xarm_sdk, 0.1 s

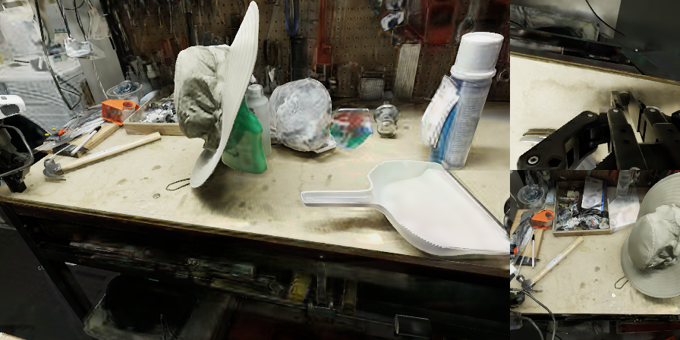R 393 131 13, -2 2 -100, -19 98 2, 14. Camera -21 -613 430, 77 28 -57, 28 -95 -9
arm.set_servo_cartesian([392.7, 131.2, 13.2, 178.9, -0.9, -169.3])
arm.set_gripper_position(134)

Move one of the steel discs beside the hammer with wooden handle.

arm.set_servo_cartesian([400.8, 133.8, 17.0, 179.8, -0.1, -169.5])
arm.set_gripper_position(0)
